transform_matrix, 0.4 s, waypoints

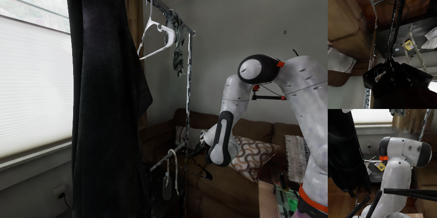R 534 -167 355, 59 -17 -79, 30 95 2, 7. Camera 219 591 840, 57 -80 -19, -82 -58 1
matrix: -0.751 0.297 0.590 0.534 0.247 0.955 -0.165 -0.167 -0.613 0.022 -0.790 0.355; gripper: 0.007

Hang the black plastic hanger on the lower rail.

matrix: -0.622 0.322 0.714 0.554 0.214 0.947 -0.241 -0.185 -0.753 0.003 -0.658 0.295; gripper: 0.000
